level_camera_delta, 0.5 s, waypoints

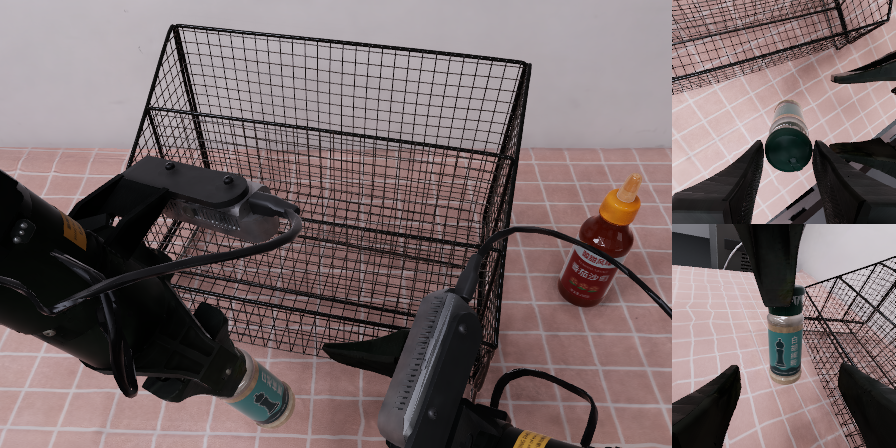R -18 368 173, -81 34 47, 40 -25 88, 77. L -94 331 189, 36 92 14, 81 -24 -53, 38. Camera 510, -1 73 69, 100 2 0

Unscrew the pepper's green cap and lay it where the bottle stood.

R479511511498500499501 L500500500501500500462
